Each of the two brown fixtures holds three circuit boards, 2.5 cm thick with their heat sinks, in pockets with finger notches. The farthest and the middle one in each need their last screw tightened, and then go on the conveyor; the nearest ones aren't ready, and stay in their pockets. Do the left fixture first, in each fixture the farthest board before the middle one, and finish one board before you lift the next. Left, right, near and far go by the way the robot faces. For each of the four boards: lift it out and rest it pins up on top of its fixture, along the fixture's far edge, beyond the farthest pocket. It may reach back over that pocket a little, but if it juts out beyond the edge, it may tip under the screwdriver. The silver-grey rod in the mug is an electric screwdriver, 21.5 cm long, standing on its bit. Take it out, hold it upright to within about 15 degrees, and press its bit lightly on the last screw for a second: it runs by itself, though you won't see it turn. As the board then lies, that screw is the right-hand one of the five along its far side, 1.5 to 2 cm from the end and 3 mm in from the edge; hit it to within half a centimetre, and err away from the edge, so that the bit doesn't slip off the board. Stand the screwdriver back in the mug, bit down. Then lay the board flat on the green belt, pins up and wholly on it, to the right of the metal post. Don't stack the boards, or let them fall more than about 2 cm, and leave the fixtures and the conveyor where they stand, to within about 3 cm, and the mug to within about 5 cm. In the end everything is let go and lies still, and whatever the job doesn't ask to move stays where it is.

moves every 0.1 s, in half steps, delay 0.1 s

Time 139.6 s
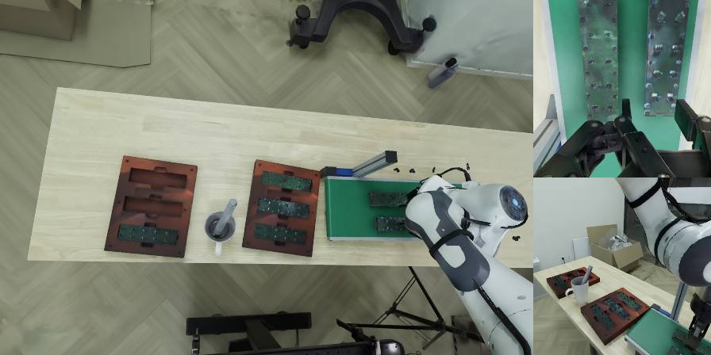C575 R639714270499600502499502400047e589580188

R397494485499506499500
R400490488500506497500
R404488490500506497500
R403488491499506496500
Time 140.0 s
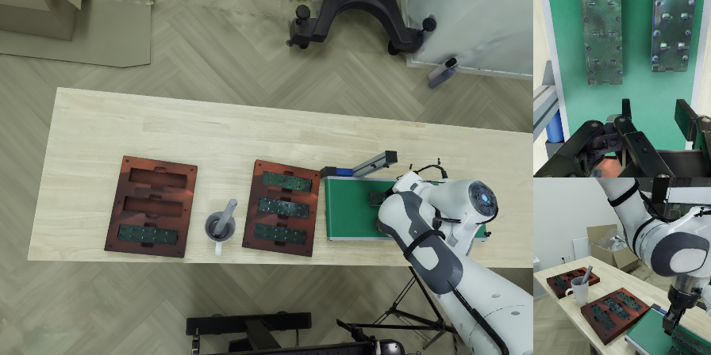C575 R624715272498600502497502400047e583577188

R403488494499506496500
R405488497499504496500
R405488500500504494500
R408488503500504494500
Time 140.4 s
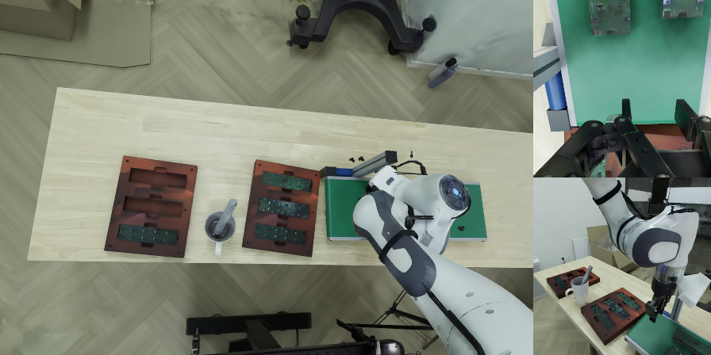C575 R609715275498600503495503400047e578576188

R411488503500506494500
R412488507502506496500
R415490510502506496500
R417490513500506497500
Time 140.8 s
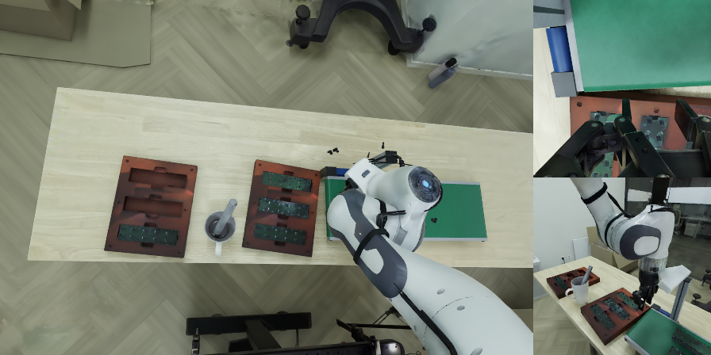C575 R595715279498600504493504400047e573575189

R420494519499504496500
R424498529500504494500
R428502536500506494500
R433510551500506494500
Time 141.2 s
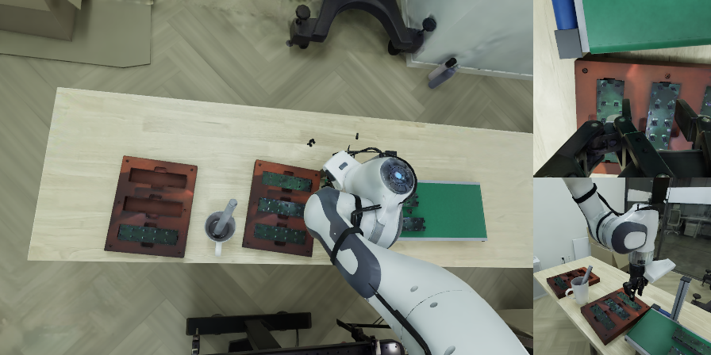C575 R582714283498600504491504400047e569576191

R439518561502506496500
R445522567499506496500
R453532573499504496500
R461538570499504496500
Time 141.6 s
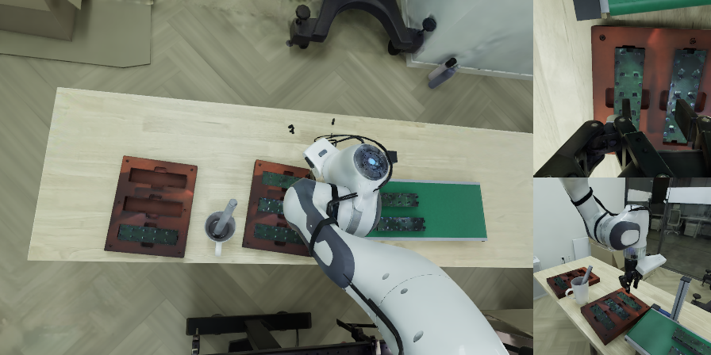C575 R571716292498600507489506401047e565580195

R469540564496504496500
R479536551496504496500
R491536535495504494500
R499536520493502495500
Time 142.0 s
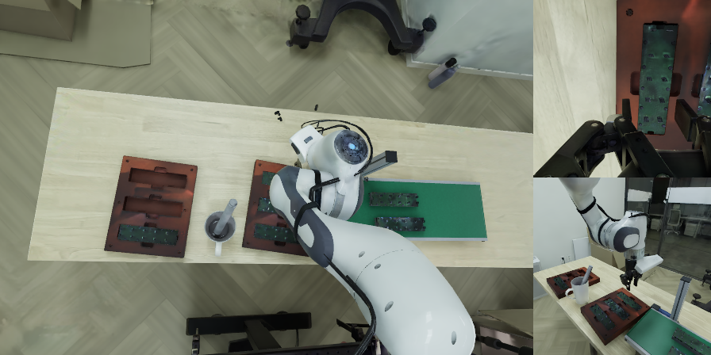C575 R566722301498600508487508401047e563587201

R504534510493502495500
R506530503493502495500
R504526502495502494500
R504522502496500496500
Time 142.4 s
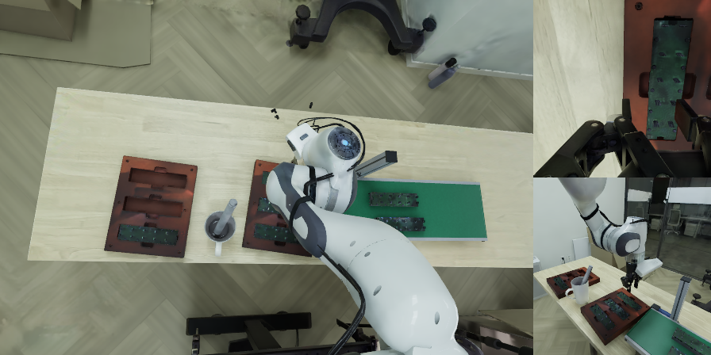C575 R565727303498600507487507401047e563591204

R504514502496500496500
R506514500496500496500
R506516500
R504516499
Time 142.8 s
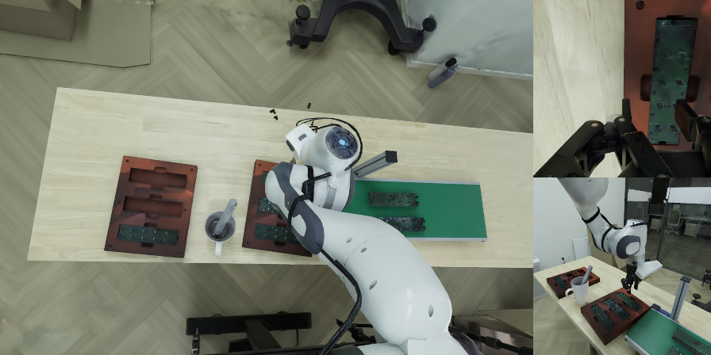C575 R565729303498600506487506401047e563593205

R506512497
R504508499
R504502499
R504500499
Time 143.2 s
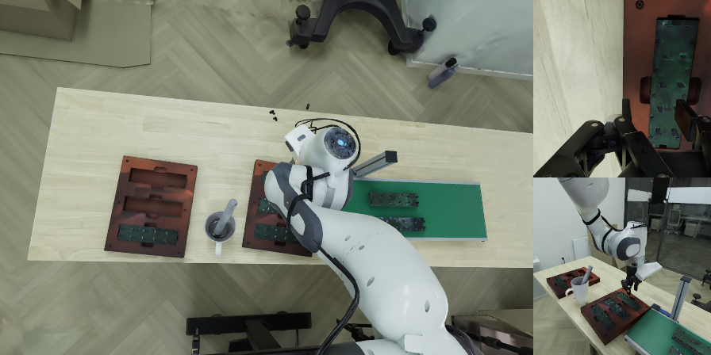C575 R565730303498600506487506401047e563594206

R504500499
R506500497
R504500496
R503500497
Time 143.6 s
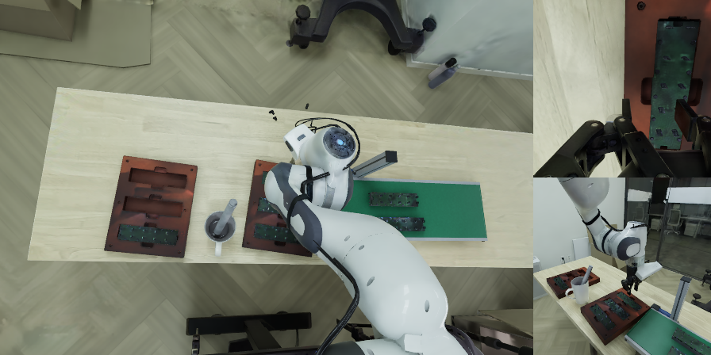C575 R566730303499600506487506401047e563594206

hold
hold
hold
hold
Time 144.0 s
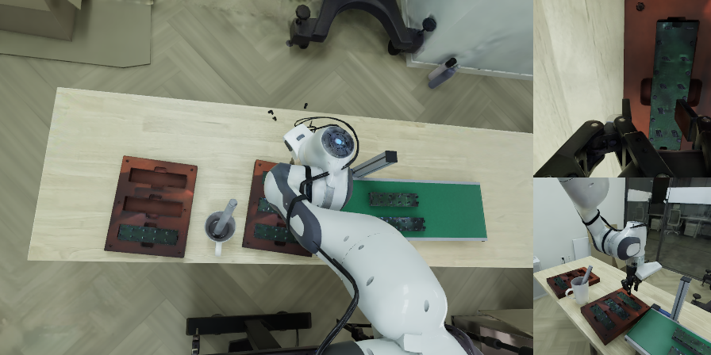C575 R565730303500600505487505401047e563594206

hold
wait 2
R502508496
R499516490
R499522487497500500500
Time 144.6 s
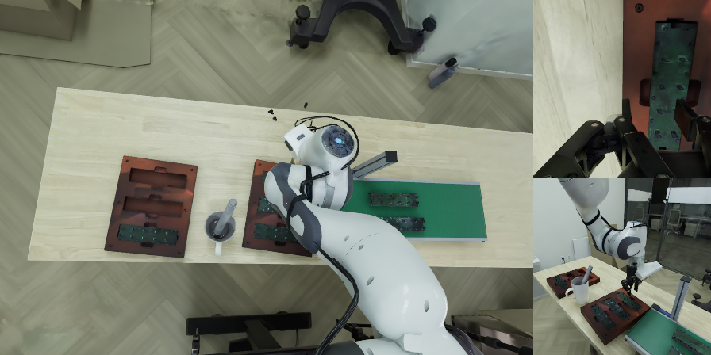C575 R566731302500600505487505401047e563594206

R499526484
R501528483496500498500
R501526483
R499526484497500500500
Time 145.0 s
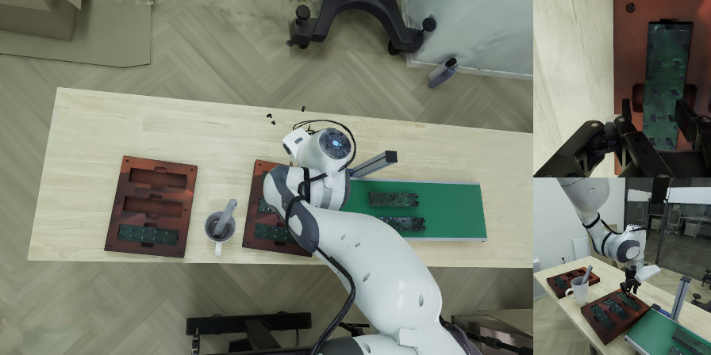C575 R566735300500600502487502401047e563596207

R498524483497500500500
R498516489
R499514490
R499510493
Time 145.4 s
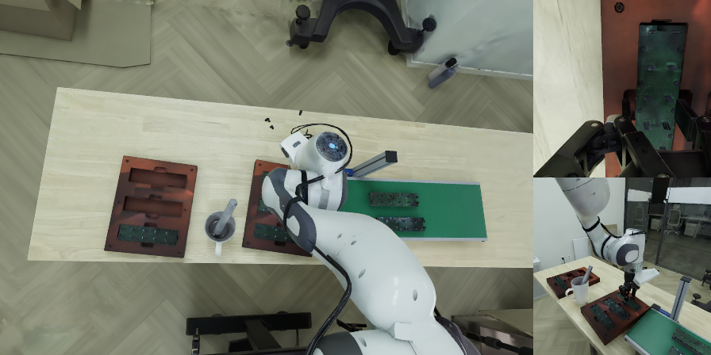C575 R565738298500600500487500401047e563597208

R499510493500500500500
R499510493
R499510493
R500508494500500500500
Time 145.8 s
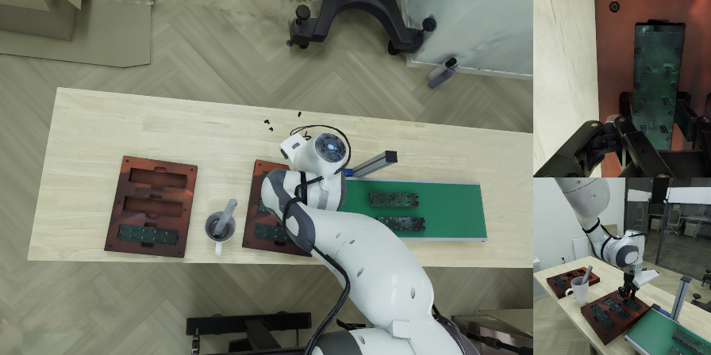C575 R565739297500600499487499401047e563598208

R500508494
R500508497
R500508500
R500508500
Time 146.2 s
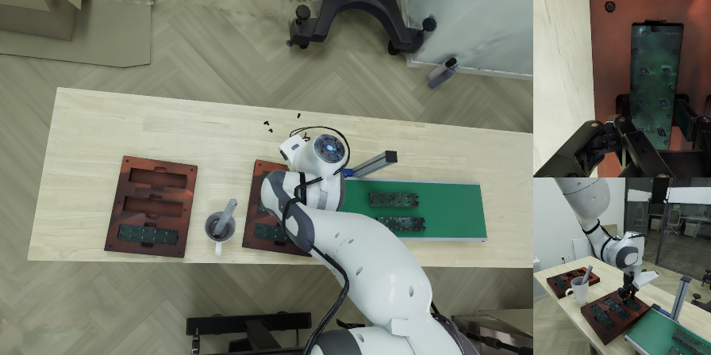C575 R565741296500600499487499401047e563598209

R500506503
R500506503
R501506504
R500504503
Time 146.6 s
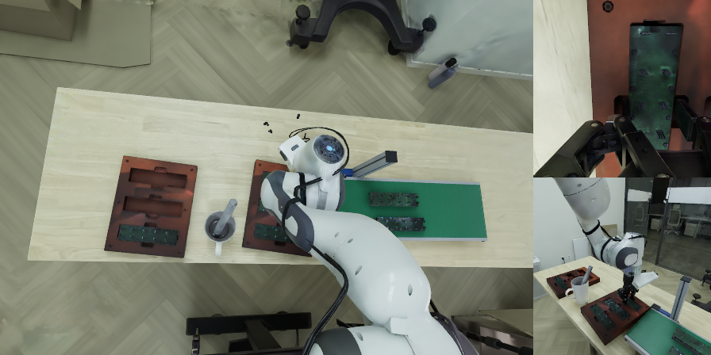C575 R565741296500600498487498401047e563599209

R500504503
R500504503
R500504503
R500504503
R500504503
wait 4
R500500500503500500460
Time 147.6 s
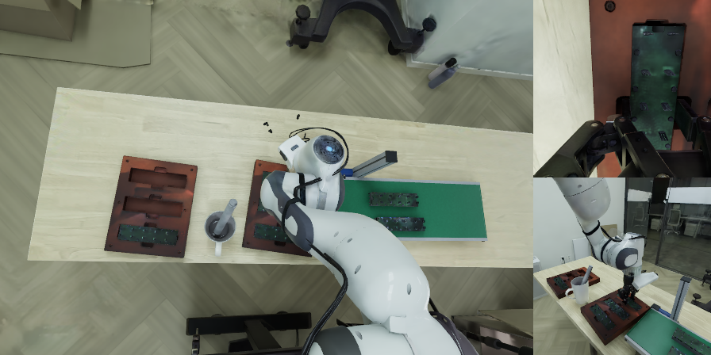C575 R565742297500600499487499401047e563599209

R500500500503500500460
R500500497500500500460
R500500497500500500461
R500500497500500500461
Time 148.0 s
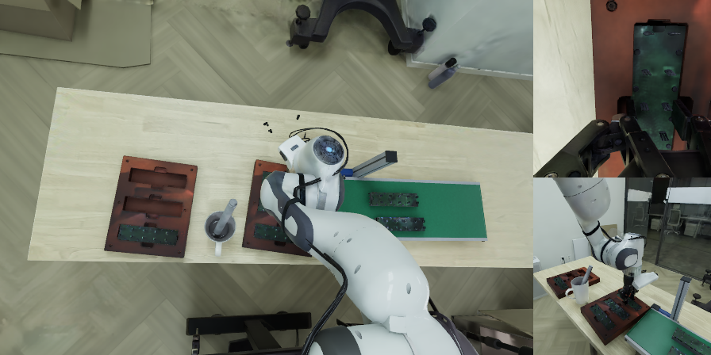C575 R565742297500600500487500401039e563599209

R500500500500500500461
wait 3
R500478500
R500458500
R500436500
R500416500
R499396499
